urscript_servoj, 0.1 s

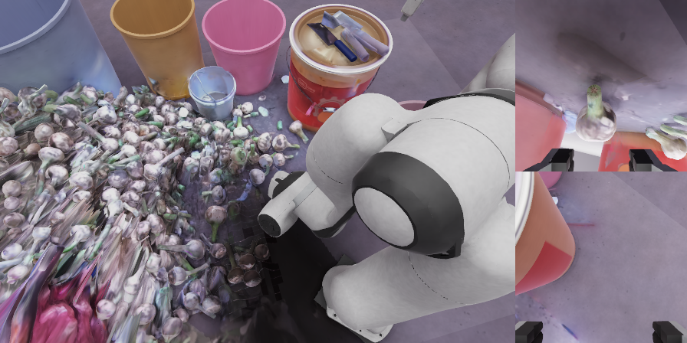R joints 0 -44 1 -156 -1 118 44, 337 -376 358, 11 -2 -99, 4 -100 3, 78. L joints -34 8 19 -163 -100 123 21, 277 188 88, 1 -83 -55, 98 13 -18, 39. Camera 189 563 900, 28 -33 -90, -77 -63 -1
servoj([0.0055, -0.7674, 0.0191, -2.7238, -0.0138, 2.0665, 0.7718]) # right
rq_move(0) # right
servoj([-0.5993, 0.1420, 0.3385, -2.8502, -1.7482, 2.1470, 0.3743]) # left
rq_move(128) # left

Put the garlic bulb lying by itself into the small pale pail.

servoj([-0.6398, 0.3149, 0.2642, -2.7957, -1.9138, 2.1234, 0.4852]) # left
rq_move(120) # left
